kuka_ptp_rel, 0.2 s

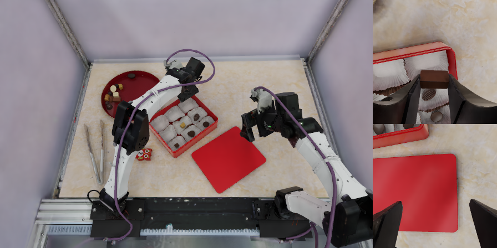R joints 13 62 51 -37 -19 -10, 266 -197 167, 53 46 -71, 54 -83 -14, 88. L joints -34 129 116 -51 -25 -60, 468 46 100, 56 12 -82, 48 -86 20, 35. Camera -158 16 959, 49 3 -87, 1 -100 -3

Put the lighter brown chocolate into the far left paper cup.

R: GRIP(89.0)
L: PTP_REL {A1 0.03, A2 0.35, A3 -3.82, A4 4.74, A5 0.13, A6 -0.08}
L: GRIP(27.8)
